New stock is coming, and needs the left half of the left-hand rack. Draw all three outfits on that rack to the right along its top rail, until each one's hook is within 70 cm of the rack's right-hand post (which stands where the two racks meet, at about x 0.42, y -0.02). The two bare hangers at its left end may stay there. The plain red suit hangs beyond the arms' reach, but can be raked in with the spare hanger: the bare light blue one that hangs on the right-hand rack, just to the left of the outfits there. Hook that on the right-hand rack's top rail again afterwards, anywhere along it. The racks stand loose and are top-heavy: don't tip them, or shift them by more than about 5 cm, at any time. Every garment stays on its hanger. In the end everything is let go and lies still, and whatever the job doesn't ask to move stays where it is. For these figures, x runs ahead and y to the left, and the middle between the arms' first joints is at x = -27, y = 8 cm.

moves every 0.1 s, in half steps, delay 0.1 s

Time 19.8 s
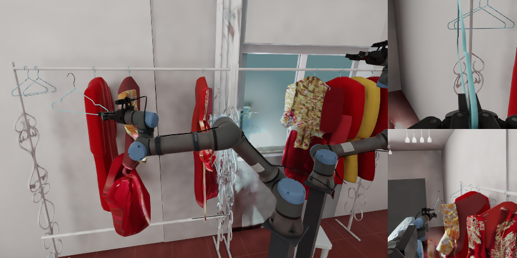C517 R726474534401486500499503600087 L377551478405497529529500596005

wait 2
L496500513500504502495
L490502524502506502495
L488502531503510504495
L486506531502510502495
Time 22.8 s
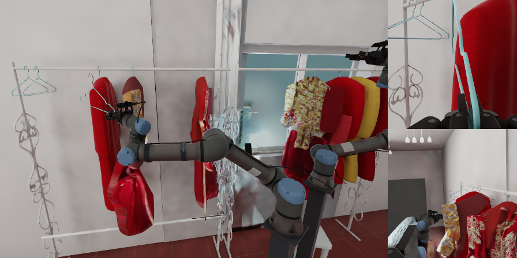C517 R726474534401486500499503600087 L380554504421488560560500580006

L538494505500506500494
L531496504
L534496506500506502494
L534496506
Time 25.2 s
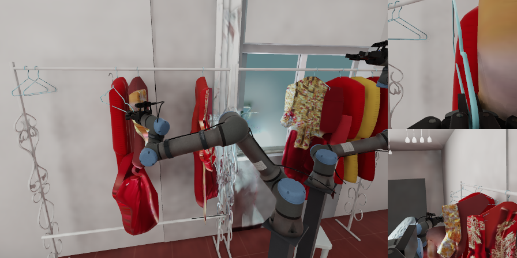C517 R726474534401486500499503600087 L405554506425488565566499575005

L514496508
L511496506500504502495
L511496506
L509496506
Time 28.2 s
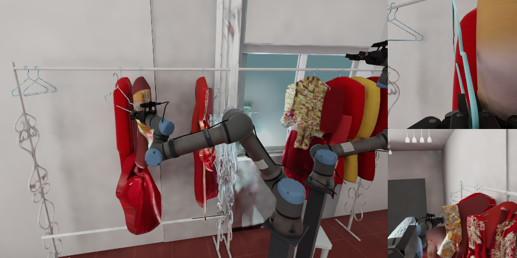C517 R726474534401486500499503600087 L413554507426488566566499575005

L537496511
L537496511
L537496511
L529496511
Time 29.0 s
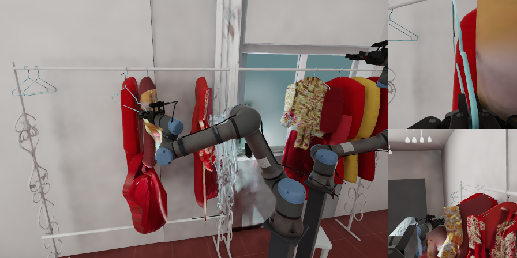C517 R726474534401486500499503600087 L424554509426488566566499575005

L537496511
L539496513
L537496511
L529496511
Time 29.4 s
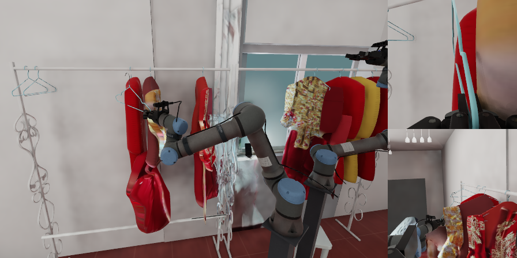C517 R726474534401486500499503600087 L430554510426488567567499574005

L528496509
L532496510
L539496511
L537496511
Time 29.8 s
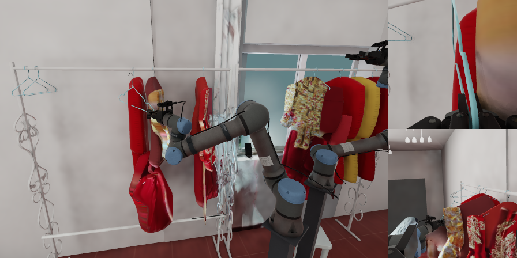C517 R726474534401486500499503600087 L435554511426488567567499574005

L537496511
L537496511
L537496511
L529496511
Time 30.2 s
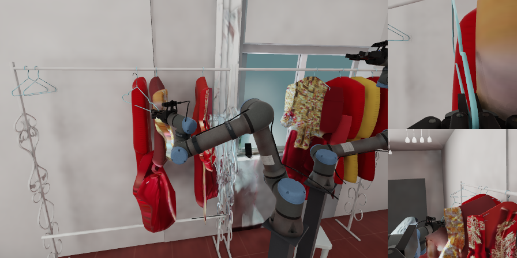C517 R726474534401486500499503600087 L441554512426488567567499574005

L531496510
L532498510
L539498511498504502495
L536498509
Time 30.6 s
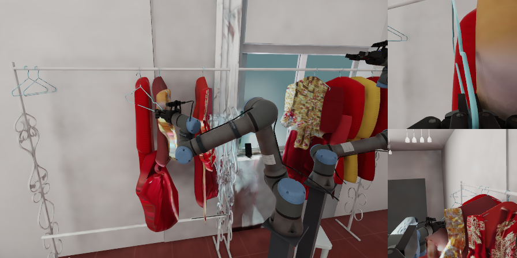C517 R726474534401486500499503600087 L446553513427488567567499574005

L537496511
L537496511
L537496511
L530498508
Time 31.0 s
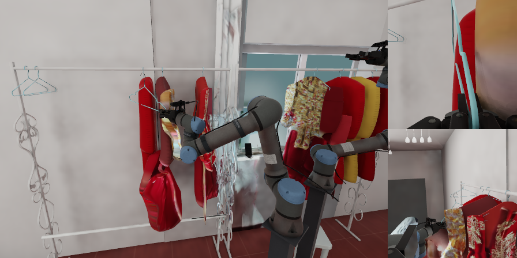C517 R726474534401486500499503600087 L451553514427488567568500573005

L530498508
L530498508
L537498511
L537496511
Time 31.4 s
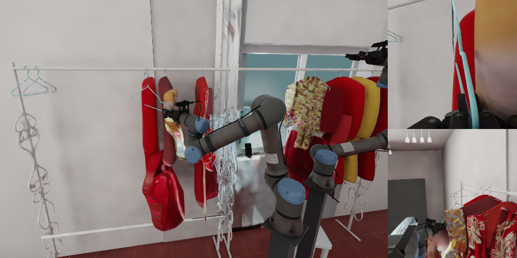C517 R726474534401486500499503600087 L456553514427488567568500573005

L537496511
L537496511
L537498511
L530498508
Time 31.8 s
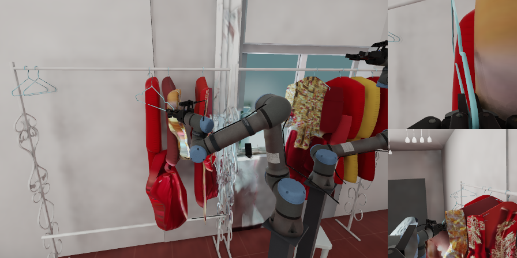C517 R726474534401486500499503600087 L462553515427488567568500573005

L517496495503500504495
L506494480505496505495
L502492469505492507495
L498496466505490507495
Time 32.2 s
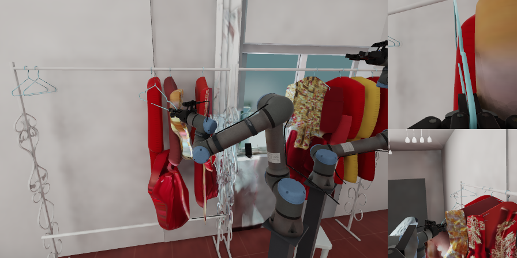C517 R726474534401486500499503600087 L465552513426484566566500575005

L498494468505492507495
L498496468505492507495
L496498466505492507495
L498498466505490507495
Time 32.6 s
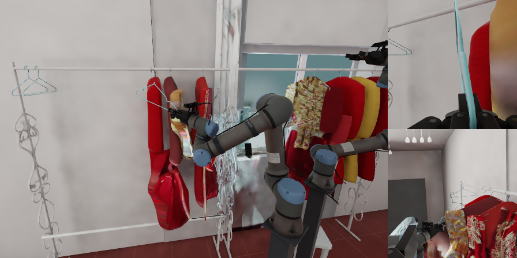C517 R726474534401486500499503600087 L465551507424478561562501578005

L498498466507490507495
L498498468507492507495
L498496468505492507495
L496498466505492507495
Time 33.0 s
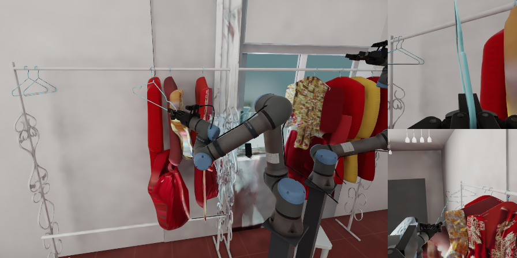C517 R726474534401486500499503600087 L465550502422472556558501581005

L498496466505490507495
L497496464507490507495
L498498468505492505495
L499488476505494507495
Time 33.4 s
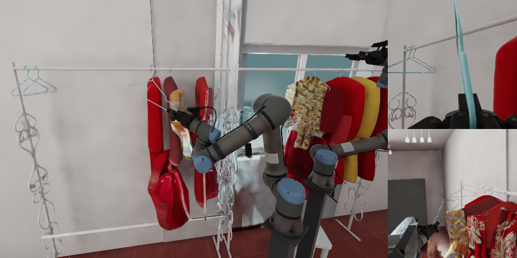C517 R726474534401486500499503600087 L465549496420467550553500585005

L501478484506496509495
L502470487506496509495
L504470487506498509495
L504470487506498509495
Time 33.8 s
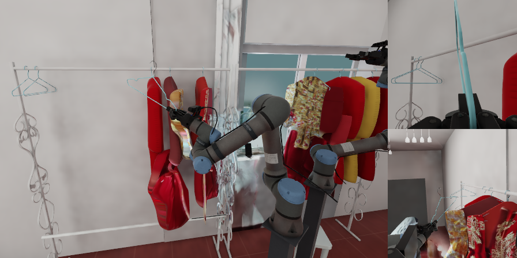C517 R726474534401486500499503600087 L465545493421461547551500586005

L506468487506498509495
L502470487506496509495
L504470487506496509495
L502478491503498507495
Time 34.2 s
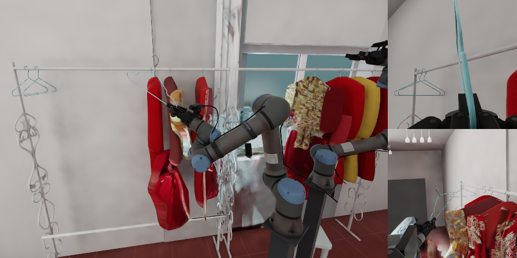C517 R726474534401486500499503600087 L466539491423454544549500587005

L499492496
hold
hold
hold
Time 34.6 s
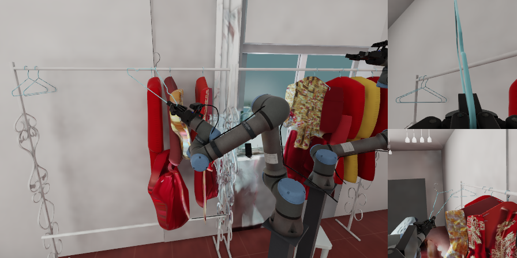C517 R726474534401486500499503600087 L466538490423453544549500587005

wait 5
L518492497498498502495
L563472490496492511495
L629448481492482522495
L687434474490474532495
L723438471489470539495
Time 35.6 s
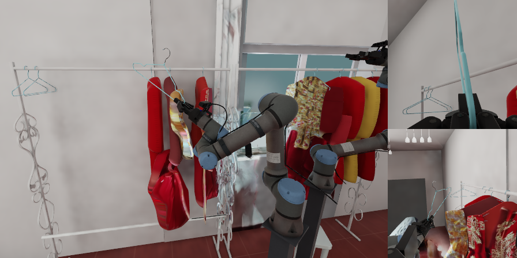C517 R726474534401486500499503600087 L486530487425446539540509591005

L732452470489468541495
L719472472491470536495
L683488477493474528495
L619498485498482519495
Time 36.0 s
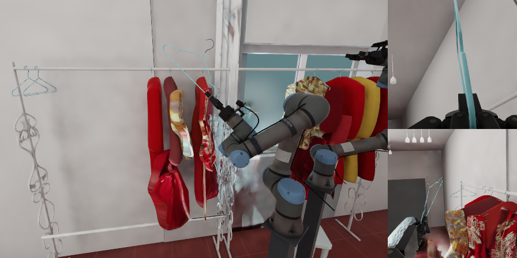C517 R726474534401486500499503600087 L526524482434431529519522596005

L554500494500492508495
L512500500
hold
hold
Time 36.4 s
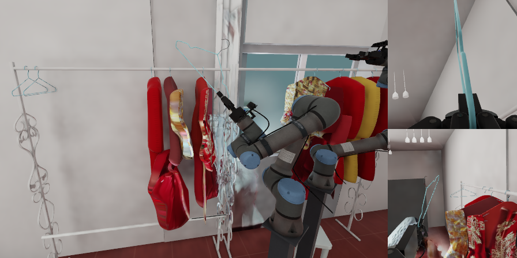C517 R726474534401486500499503600087 L532524482435429527515523596005

hold
L503502504
L507502513502504498495
L514504530504512497495
L521506545505518495495
L532508559509524492495
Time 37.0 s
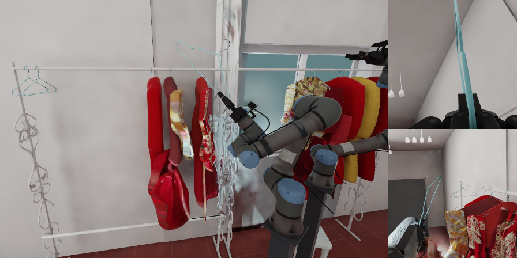C517 R726474534401486500499503600087 L534524486436429529521521596005

L540510572510530490495
L550512582510534488495
L560516590510538486495
L573518596509540484495
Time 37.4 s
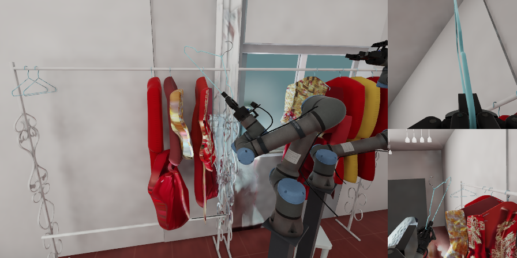C517 R726474534401486500499503600087 L543526500437432538541513590005

L587520601511544482495
L599522601508546480495
L611526601506548480495
L622528595504548479495
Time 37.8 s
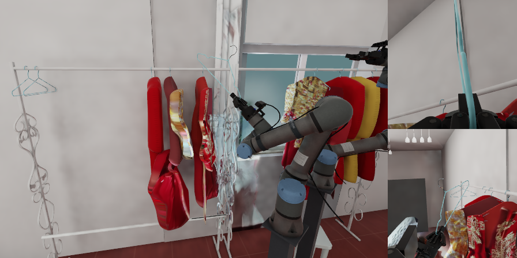C517 R726474534401486500499503600087 L561530519443436552566501575005

L631530591504548479495
L642530581502548477495
L648532573498548480495
L654532560496548480495
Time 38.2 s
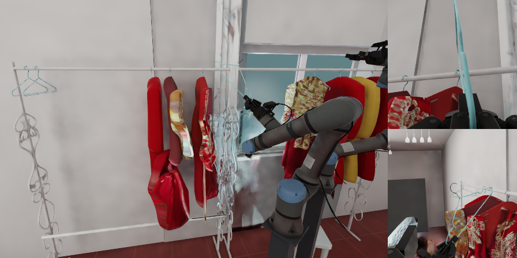C517 R726474534401486500499503600087 L586536534453443567585490551005

L654534548494546481495
L653534534494544481495
L647534523493540485495
L639532514493536487495
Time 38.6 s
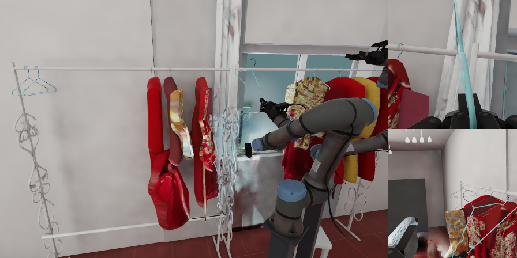C517 R726474534401486500499503600087 L615542541468450581595481526005

L629528506492532489495
L616524498492530489495
L599520493492526491495
L580518491495520493495
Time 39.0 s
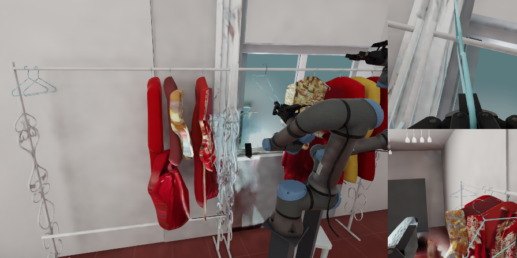C517 R726474534401486500499503600087 L636547542481456588597475508005

L559514491497514496495
L536508495498510498495
L516502497
L504500499
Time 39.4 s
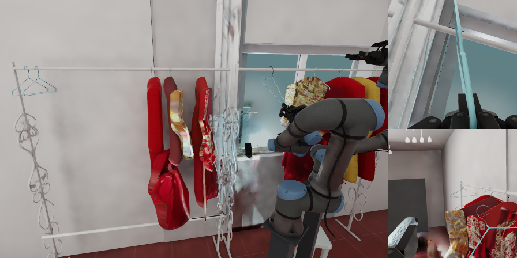C517 R726474534401486500499503600087 L644548540487458590596474502005

L500500500
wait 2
L502498510498498500495
L508490539494496503495
L515480581487494509495
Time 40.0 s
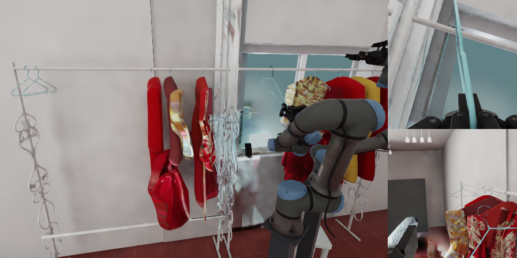C517 R726474534401486500499503600087 L645548543486460590597474504005

L525472617482492514495
L533466640477490517495
L543464651475490519495
L551464651474490523495
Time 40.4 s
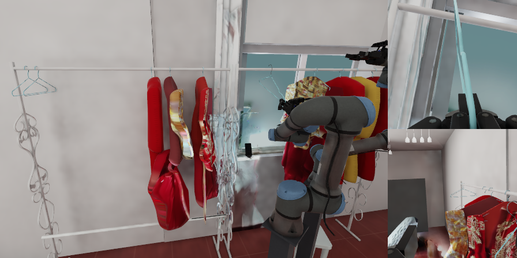C517 R726474534401486500499503600087 L650542567484471594598485512005

L556470644474490525495
L559474629474490523495
L555480608477492521495
L546484579483496518495
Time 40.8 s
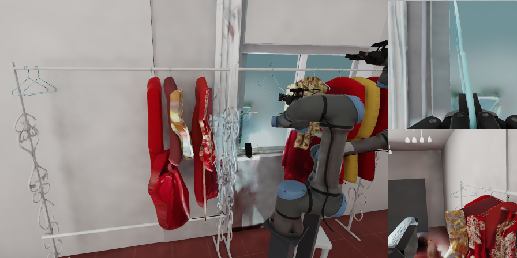C517 R726474534401486500499503600087 L660537591481484597598502519005

L530492549490498512495
L514496520495500505495
L505500505
hold
